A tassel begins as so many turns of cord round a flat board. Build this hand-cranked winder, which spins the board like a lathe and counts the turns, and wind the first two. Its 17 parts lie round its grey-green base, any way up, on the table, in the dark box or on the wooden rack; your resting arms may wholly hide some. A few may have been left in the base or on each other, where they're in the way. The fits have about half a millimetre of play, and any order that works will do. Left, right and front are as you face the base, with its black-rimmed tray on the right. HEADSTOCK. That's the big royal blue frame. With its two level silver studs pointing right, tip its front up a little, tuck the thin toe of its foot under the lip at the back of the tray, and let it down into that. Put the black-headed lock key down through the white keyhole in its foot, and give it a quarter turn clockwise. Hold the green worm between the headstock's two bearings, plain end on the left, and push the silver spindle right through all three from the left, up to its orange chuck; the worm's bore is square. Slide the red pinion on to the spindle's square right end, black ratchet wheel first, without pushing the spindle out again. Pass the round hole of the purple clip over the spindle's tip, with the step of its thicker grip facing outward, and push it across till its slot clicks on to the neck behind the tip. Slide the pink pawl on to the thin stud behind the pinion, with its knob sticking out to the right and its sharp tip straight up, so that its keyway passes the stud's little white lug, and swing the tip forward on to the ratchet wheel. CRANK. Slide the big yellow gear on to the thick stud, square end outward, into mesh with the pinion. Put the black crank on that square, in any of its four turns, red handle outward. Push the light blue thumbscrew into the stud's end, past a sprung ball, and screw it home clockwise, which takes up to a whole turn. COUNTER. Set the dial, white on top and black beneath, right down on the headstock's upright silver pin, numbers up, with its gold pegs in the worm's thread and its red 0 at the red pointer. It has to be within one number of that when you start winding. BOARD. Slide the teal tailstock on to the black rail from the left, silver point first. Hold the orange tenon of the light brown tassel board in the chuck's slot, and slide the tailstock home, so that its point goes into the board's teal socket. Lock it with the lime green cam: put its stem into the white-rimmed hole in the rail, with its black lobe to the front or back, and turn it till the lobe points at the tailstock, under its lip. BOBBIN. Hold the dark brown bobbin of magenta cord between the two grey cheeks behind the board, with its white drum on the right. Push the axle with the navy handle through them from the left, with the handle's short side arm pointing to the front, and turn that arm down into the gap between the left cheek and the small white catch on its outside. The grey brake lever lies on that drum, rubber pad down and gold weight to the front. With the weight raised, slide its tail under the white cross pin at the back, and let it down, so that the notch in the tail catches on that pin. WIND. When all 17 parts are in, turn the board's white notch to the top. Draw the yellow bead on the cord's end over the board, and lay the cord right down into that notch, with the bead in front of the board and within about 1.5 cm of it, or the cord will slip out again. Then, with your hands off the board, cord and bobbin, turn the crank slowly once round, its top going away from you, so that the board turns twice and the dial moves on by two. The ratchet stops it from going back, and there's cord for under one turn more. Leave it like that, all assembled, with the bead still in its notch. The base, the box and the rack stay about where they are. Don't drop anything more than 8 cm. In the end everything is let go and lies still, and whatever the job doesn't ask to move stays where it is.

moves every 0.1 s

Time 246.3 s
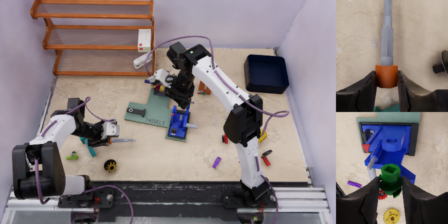C561 R518709368474596493520513597032 L447730342563577510504510401030

R495510500 L535452572552509494490
R493499502503500502490 L542460577559511493490
R493497502503500502490 L544464576561512492490
R495497500 L545462571560511491490
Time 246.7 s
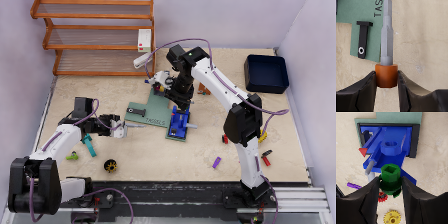C561 R518711369474596493521513597032 L458724357570563534494553415030

R495497500 L545455570562511490490
R495498500 L545462566558511490490
R497498499 L546470561554511490490
R499497499 L548477545543509492490
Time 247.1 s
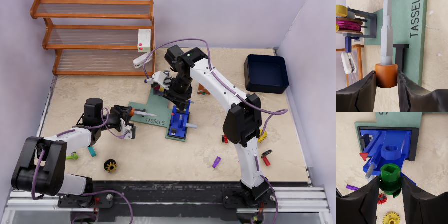C561 R517711369474596494520512597032 L470724370578543545491580441030

R501496499 L551479530533506494490
R501495500 L538473520526503495490
R501495500 L517467518520498496490
R501495500 L500469520515494496490
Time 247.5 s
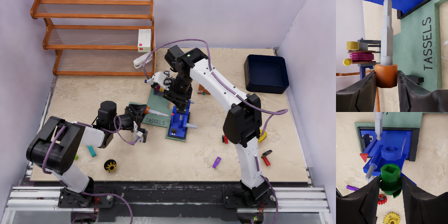C561 R517711369474596494520512597032 L483723371585532542488589457030

R501496500 L494479518510493498490
R501497500 L494483515508493498490
L494485515507493498490
L495486513506494498490
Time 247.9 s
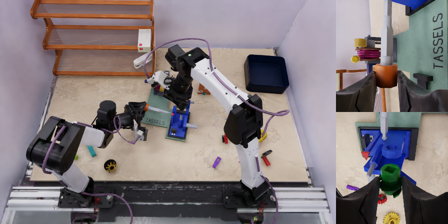C561 R517710369473596495520511597032 L483720374584529546490591461030

L496489509505496499490
L497493506503497499490
L498496503
L500497502
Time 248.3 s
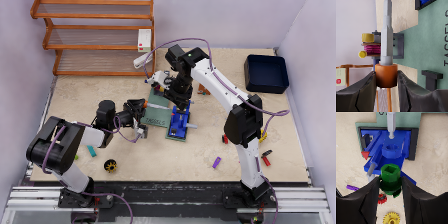C561 R517710369473596495520511597032 L482718376582526550493593463030

L500499500
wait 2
R503503498499500496490
R505505497498500493490
R503507497498500492490
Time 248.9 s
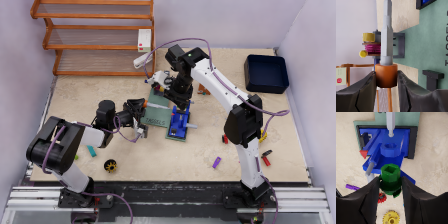C561 R518710369475597496521510597032 L482718376582526551493593464030

R498509498498499492490
R495509499498499494490
R495511499497499495490
R498510499497500496490
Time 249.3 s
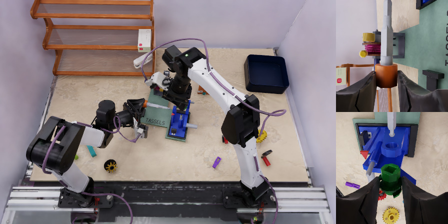C561 R517710369479598496520509598032 L482718376582526551493593464030

R499508500497500497490
R498509500
R497511501498500499490
R498513500
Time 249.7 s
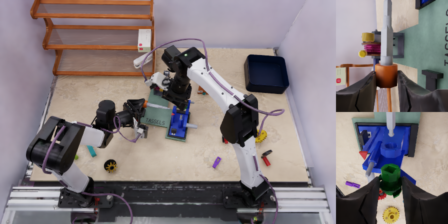C561 R517711369480598495520509597032 L482718376582526550493593463030

R498513499
R499513498
R498510499
R497507500
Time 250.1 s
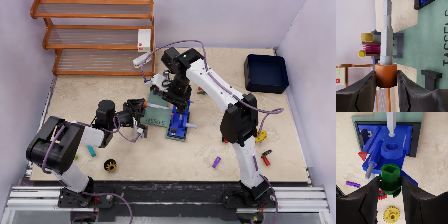C561 R518712368481598493521511597032 L482718375582527550493593463030

R497505500
R498505500
R498505500
R498505500
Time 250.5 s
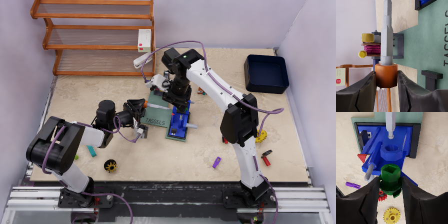C561 R517713368481598493521511597032 L482718375582526550493593463030

R498503500
R498502500
R499502499
R499502499
R499502499
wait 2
R500501499499500499490
R499501500
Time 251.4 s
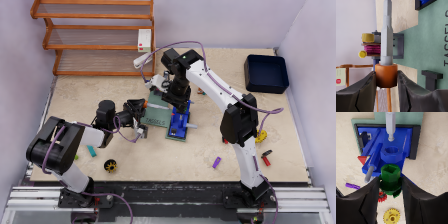C561 R517714368480598494520510597032 L482718375582526550493593463030

R498502500
R497501500
R498499501
R498499501
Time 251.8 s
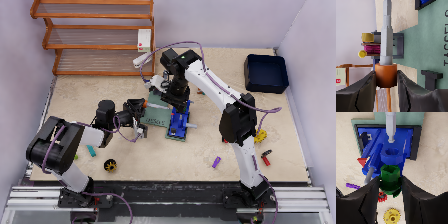C561 R517714368481598493521511597032 L482718375582526550493593463030

R498499501
R499499501
R496500502501499502490
R494500504502499504490
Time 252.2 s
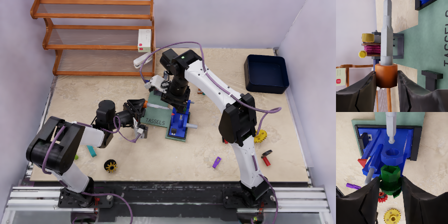C561 R516714368481598493521511597032 L482718375582526550493593463030

R495502504502499506490
R495503504503499507490
R497504502502499508490
R499505501501500508490
R499506501500499507490
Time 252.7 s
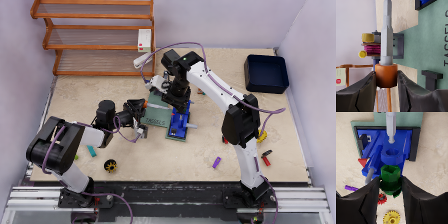C561 R516714368479598496521509597032 L482718375582526550493593463030

R498506500499499506490
R497506499498499506490
R497506499498499505490
R497506499498498505490
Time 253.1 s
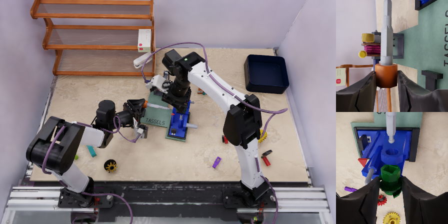C561 R516714368477597496521509597032 L482718375582526550493593463030

R497506499498498505490
R497506500498499505490
R497506499498499504490
R497507499498498504490
R497506499498498504490
R498507500498499504490
R497506500498499504490
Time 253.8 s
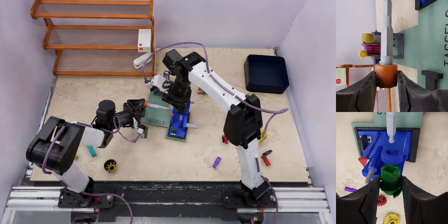C561 R516714368476597496521509597032 L482718375582526550493593463030

R497507499498499503490
R497507500499499503490
R498507500499499503490
R498507500499499503490
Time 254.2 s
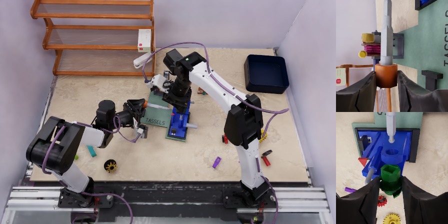C561 R517714368476597496521509597032 L482718375582526550493593463030

R498507500499499502490
R498507500498499502490
R498507500498499502490
R502504498497499499490
R504502496496499497490
R505499496496499495490
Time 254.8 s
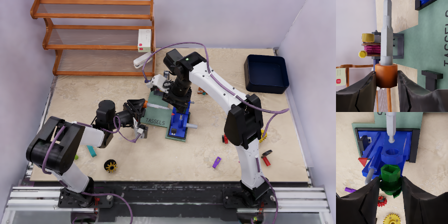C561 R517714368476597496521510597032 L482718375582526550493593463030

R506496496495499494490
R504494498497499494490
R502491500499499495490
R502491500500499496490
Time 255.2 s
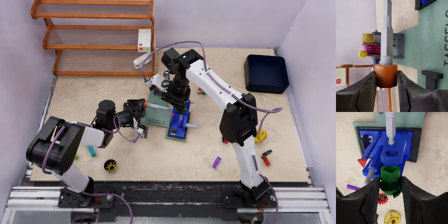C561 R516714368479597492521513597032 L482718375582526550493593463030

R503491499501499497490
R504492499
R504492499
R503492500
R503492500502500498490
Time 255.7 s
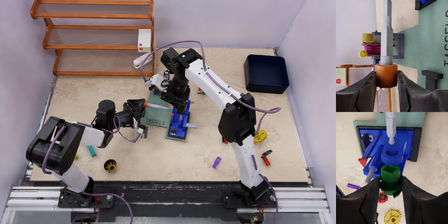C561 R516714368479597492521513597032 L482718375582526550493593463030

R503492500
R503494500
R503496500
R502497500
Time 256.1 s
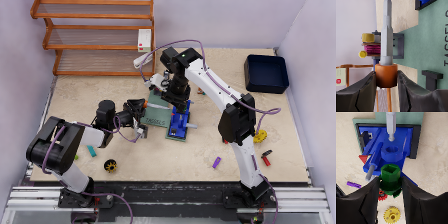C561 R517712368481598492521511597032 L482718375582526550493593463030

R501498500
hold
hold
hold
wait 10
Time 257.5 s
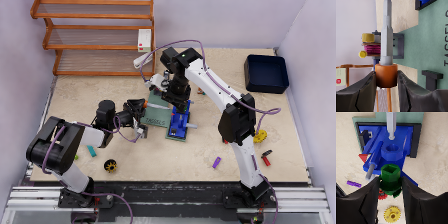C561 R517712368482598492521512597032 L482718375582526550493593463030

R500498499
R500498500
R500497500
R500498500
hold
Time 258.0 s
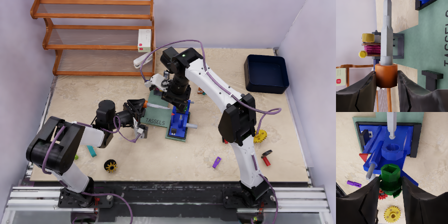C561 R517712368482598492521511597032 L482718375582526550493593463030

hold
hold
hold
hold
R499500500
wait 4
R499502501501499501490
R498504501
R499505501
R498506501
R498506502
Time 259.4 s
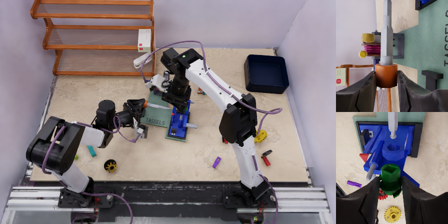C561 R517713368482598492521511597032 L482718375582526550493593463030

R498504502
R498503501
R499503501
R499503501
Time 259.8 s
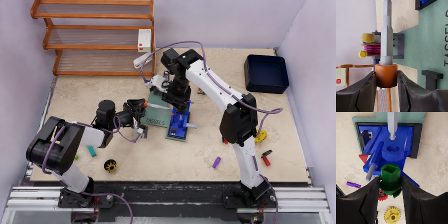C561 R517713368481598493521511597032 L482718375582526550493593463030

R499502501
R499502501
hold
hold
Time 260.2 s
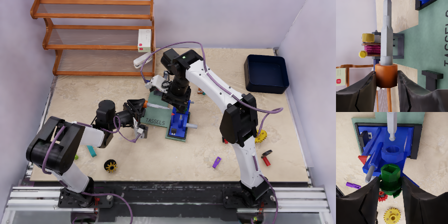C561 R517714368481598493521511597032 L482718375582526550493593463030

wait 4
R499500500
R498500500499500500490
R497500500
R496500501
R496500501
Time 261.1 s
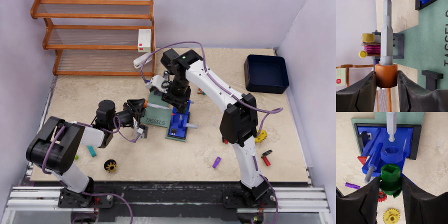C561 R517714368481598494520510597032 L482718375582526550493593463030

R496500501
R497501500
R497502499
R495504501499500502490
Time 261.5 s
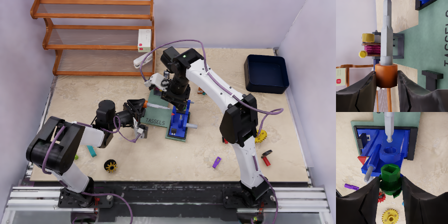C561 R516712369479598495520509598032 L482718375582526550493593463030

R494508501500500503490
R496511501500500504490
R498512500500500504490
R501510499500500505490
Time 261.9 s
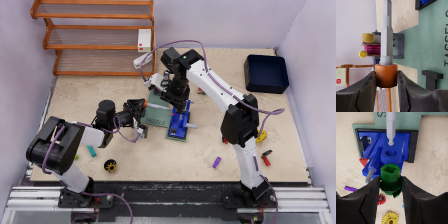C561 R515712369477597496519509598032 L482718375582526550493593463030

R503511498499501505490
R503512498498501504490
R503511498497501502490
R503511498497500501490
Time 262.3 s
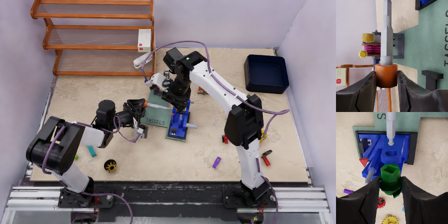C561 R515713369473596497519508598032 L482718375582526550493593463030

R503511498497500500490
R503511498
R503511498
R503511498
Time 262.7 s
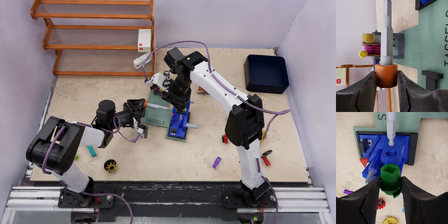C561 R515713369471596497519509598032 L482718375582526550493593463030

R503511498
R503511498498500498490
R503511498498500498490
R503511498498500498490
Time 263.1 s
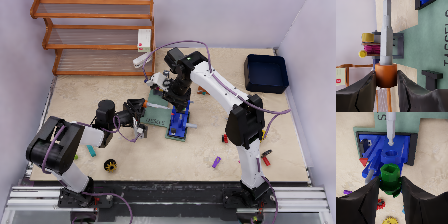C561 R515713369471596497519509598032 L482718375582526550493593463030

R503511498497500498490
R503511498497500498490
R503510498497500498490
R503511498497500498490
R503510498497500498490
R503510498498500497490
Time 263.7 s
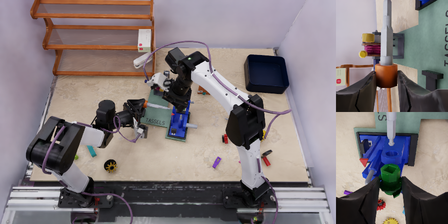C561 R515713369470595497519510598032 L482718375582526550493593463030

R503510498498500497490
R503510498498500497490
R500508499499500501490
R498505500500499504490
R498503500500499507490
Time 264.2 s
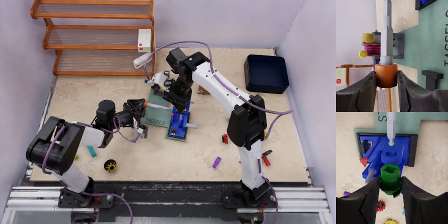C561 R515713369468595497519509598032 L482718375582526550493593463030

R497501500500499508490
R497498500500499508490
R497496500501499508490
R499494499501499507490
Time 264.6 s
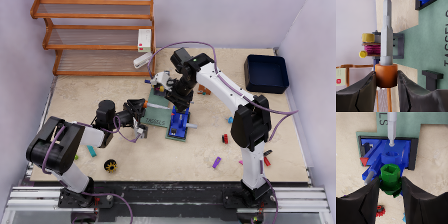C561 R515713369461592497518511598032 L482718375582526550493593463030

R501493498502500507490
R501493498501500505490
R500493498501500503490
R500492499
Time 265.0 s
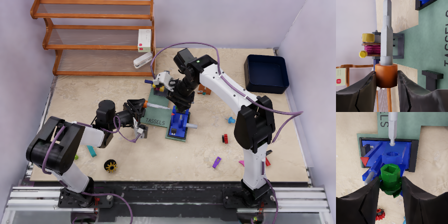C561 R516713369458591497518511598032 L482718375582526550493593463030

R500492499
R500492499
R500492499
R500493499
R500493499
R500493500
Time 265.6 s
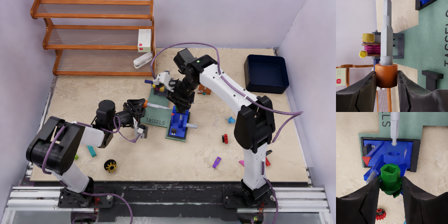C561 R516713368458591496517512598032 L482718375582526550493593463030

R500493501
R500493502
R499493502
R499493502
